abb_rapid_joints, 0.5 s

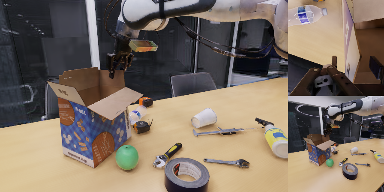R joints -17 46 58 -65 -39 116 1, 774 261 287, 32 20 -93, -54 84 0, 60. Camera 62 437 408, 88 -37 -29, -40 -92 -2
MoveAbsJ [-16.7,46.4,57.9,-65.2,-39.4,115.7,0.9], vmax, fine, tool0;
g_MoveTo 60.5;

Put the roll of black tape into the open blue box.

MoveAbsJ [-16.6,46.5,58.0,-65.0,-39.4,115.4,0.9], vmax, fine, tool0;
g_MoveTo 6.0;
